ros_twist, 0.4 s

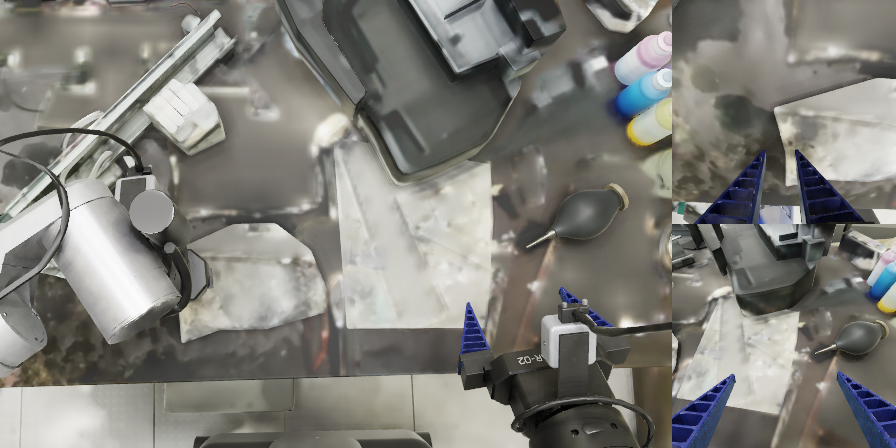R 240 -229 115, 79 11 -60, 15 -99 1, 103. L 262 163 24, 1 0 -100, 11 -99 0, 32. Camera 214 7 851, 15 -5 -99, -1 -100 5

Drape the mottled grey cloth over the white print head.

right_twist: {linear: {x: 0.000, y: 0.000, z: 0.000}, angular: {x: 0.00, y: 0.00, z: 0.00}}
right_gripper: {position: 0.103}
left_twist: {linear: {x: -0.001, y: 0.001, z: -0.017}, angular: {x: 0.00, y: 0.00, z: 0.00}}
left_gripper: {position: 0.032}
